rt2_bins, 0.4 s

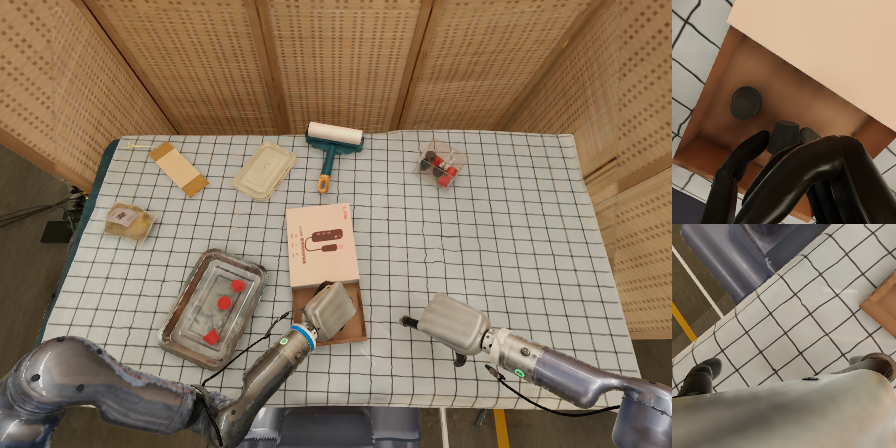R 279 -212 101, -34 12 -93, 61 78 -12, 106, tips -3 66 143, -4 160 140, -23 81 103, -33 82 79, -50 83 72. L 344 0 41, -4 -3 -100, 64 -77 0, 27, tips 15 93 116, 38 117 140, 35 78 87, 45 82 70, 57 85 57. Camera 265 -19 748, 37 1 -93, 2 -100 0

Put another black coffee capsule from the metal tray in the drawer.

0 128 128 128 128 128 128 0 128 128 128 128 128 128 128 128 128 128 128 128 128 128 128 128 128 119 128 128 128 230 128 128 128 128 128 128 128 128 128 128 128 128 128 128 128
